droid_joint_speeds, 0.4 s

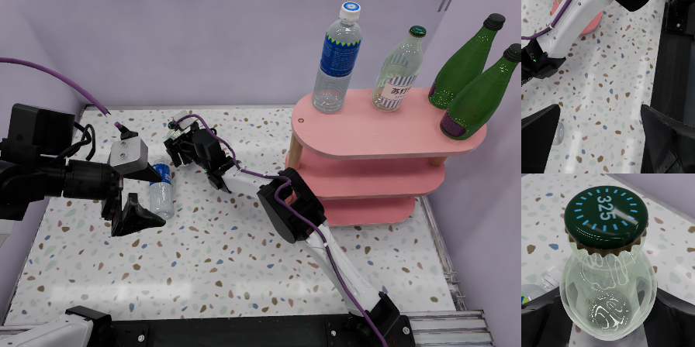R joints 42 154 117 28 -4 -1, 532 187 71, 69 70 -17, 71 -70 0, 59. L joints -17 67 88 -71 49 42, 192 127 341, 17 -84 -51, -98 -21 1, 86. Camera -84 -36 838, 55 -3 -84, -4 -100 2

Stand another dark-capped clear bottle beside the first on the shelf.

[0.01, -0.56, -0.55, -0.05, 0.19, 0.02, 0.80, 0.01, -0.05, -0.29, 0.39, -0.60, -0.65, 0.00]
